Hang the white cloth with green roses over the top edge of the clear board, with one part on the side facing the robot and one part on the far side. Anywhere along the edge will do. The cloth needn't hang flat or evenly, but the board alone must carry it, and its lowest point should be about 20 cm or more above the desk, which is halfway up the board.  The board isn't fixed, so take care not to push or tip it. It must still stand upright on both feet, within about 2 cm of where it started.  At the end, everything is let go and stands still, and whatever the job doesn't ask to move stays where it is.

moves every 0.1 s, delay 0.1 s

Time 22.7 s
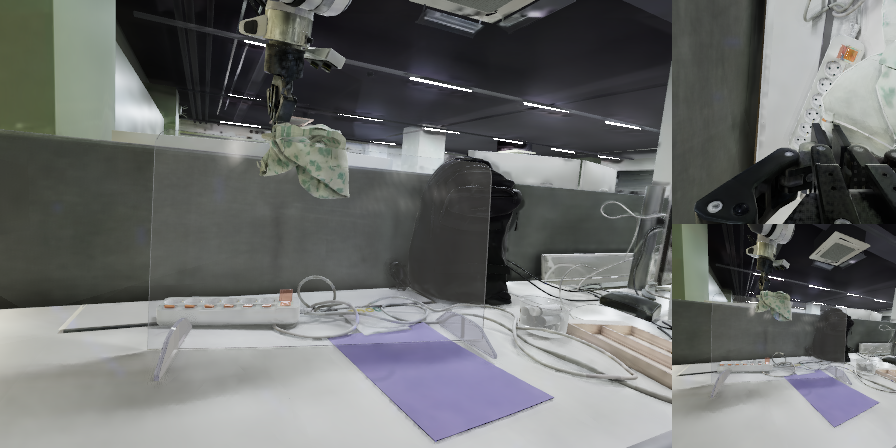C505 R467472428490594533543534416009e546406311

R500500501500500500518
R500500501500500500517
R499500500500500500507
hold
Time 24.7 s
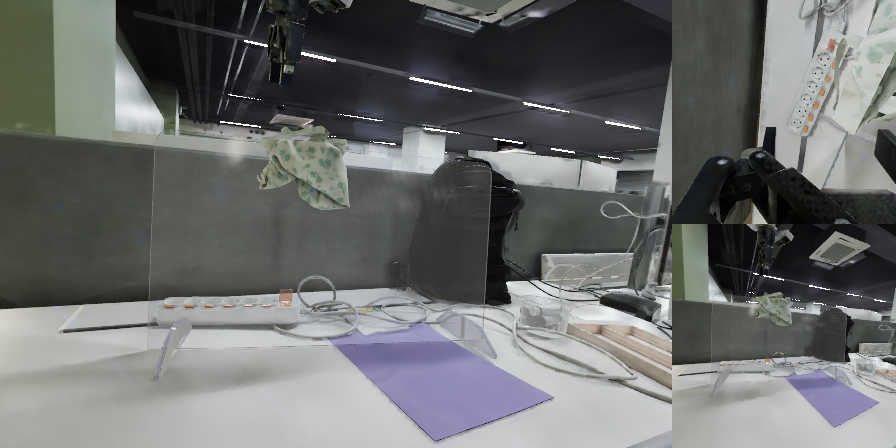C505 R469448416489594532543534416078e551399301

R509494471500501500507
R509499474500502500507
R508500475500502500505
R506499477
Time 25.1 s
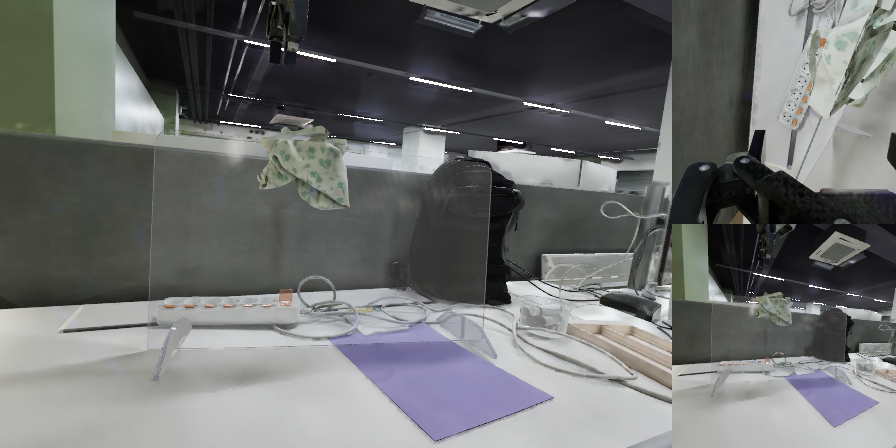C505 R471444407490594532544533417089e555396294

R505499480
R504499486
R504500489
R504500490
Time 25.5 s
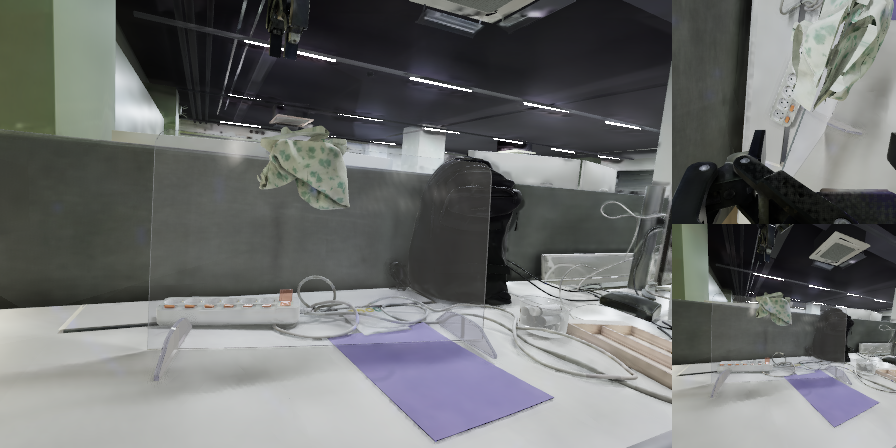C505 R472443403490594532545533417089e557394291

R503500490
R502499489
R502499490
R501500492
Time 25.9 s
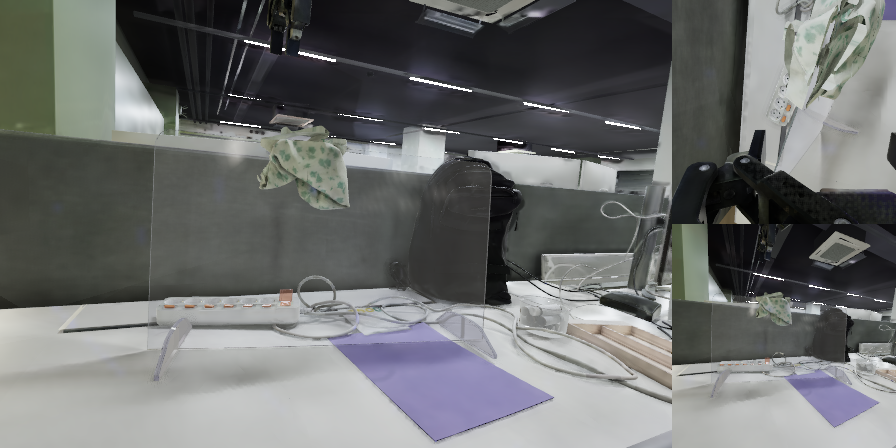C505 R473443400490594532545533417089e558393289

R501500495
R500501498
hold
hold
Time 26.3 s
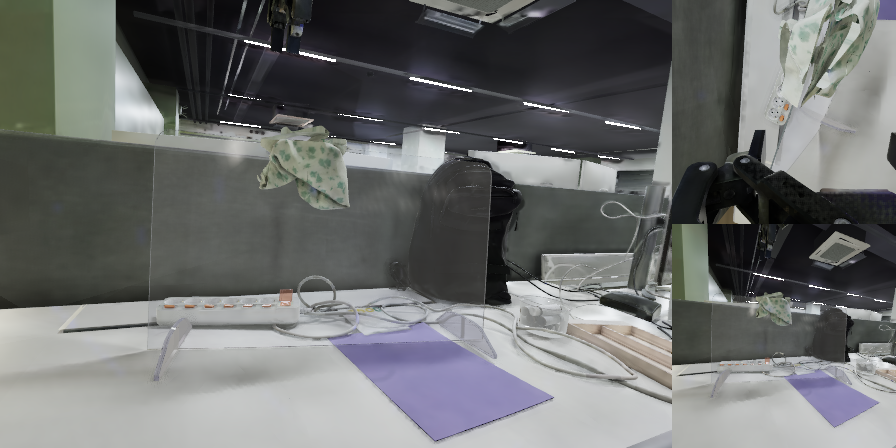C505 R473443399490594532545533417089e559393288

hold
hold
hold
hold
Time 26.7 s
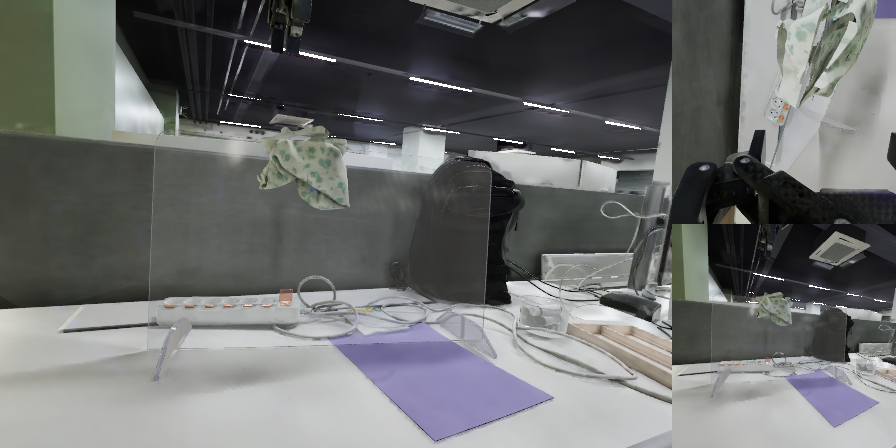C505 R473443399490594532543533416089e559393287

hold
hold
hold
hold
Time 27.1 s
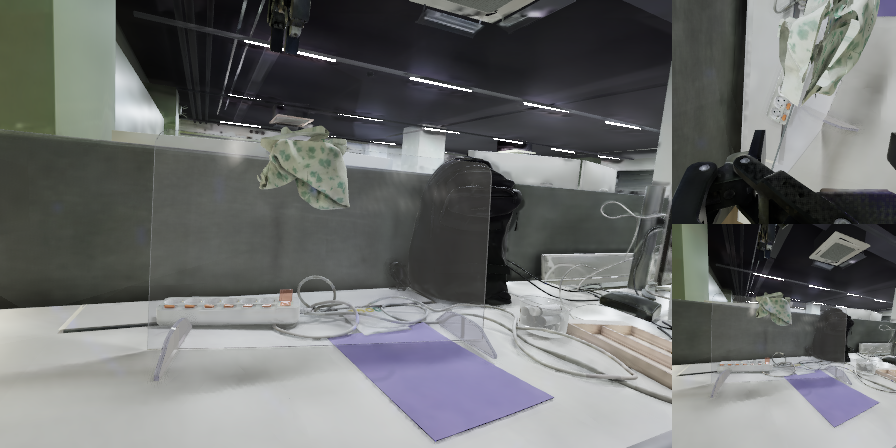C505 R473443399490594532543534416089e559393287

hold
hold
hold
hold
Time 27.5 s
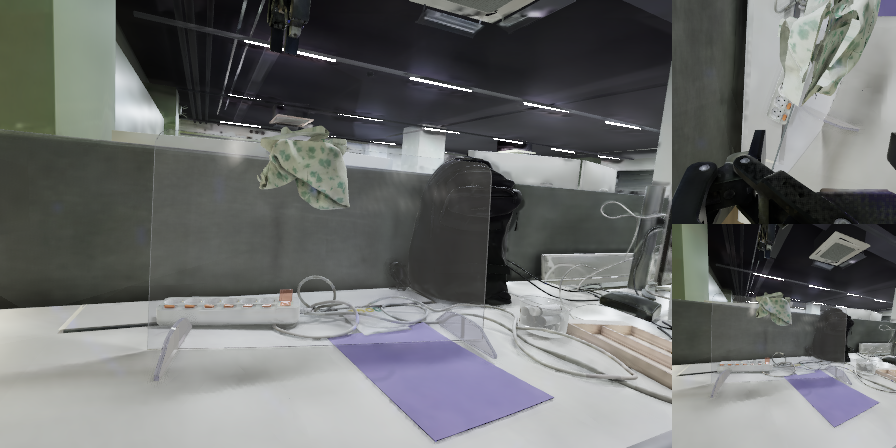C505 R473443399490594532543534416089e559393287

hold
hold
hold
hold
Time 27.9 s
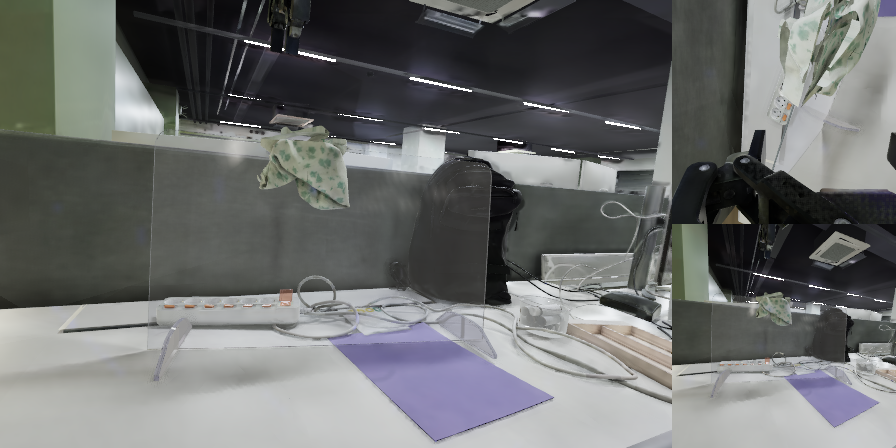C505 R473443399490594533543534416089e559393287

hold
hold
hold
hold
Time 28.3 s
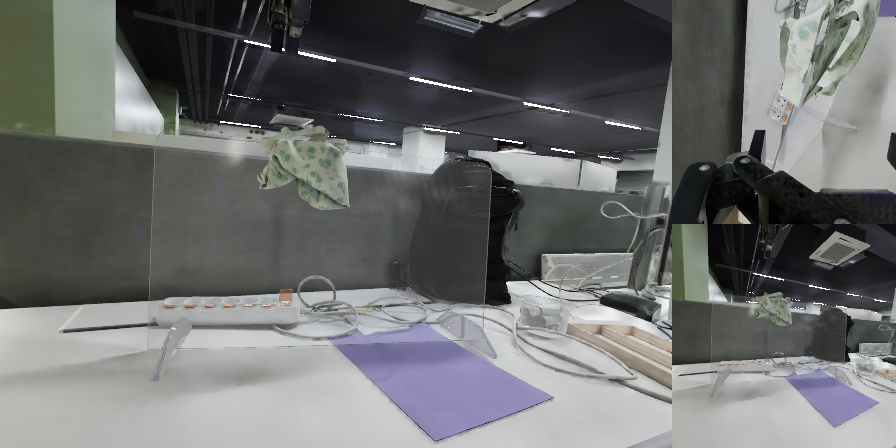C505 R473443399490594533543534416089e559393287

done
